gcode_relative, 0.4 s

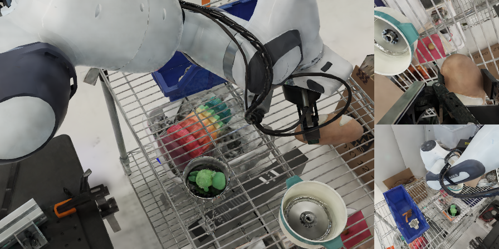R 777 90 114, 23 -25 -94, 40 91 -15, 52. Camera 365 -259 904, 20 49 -85, 92 -39 0

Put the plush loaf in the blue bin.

G91 G1 X-19.2 Y38.7 Z19.2 A1.5 B2.6 C2.8 S11.9
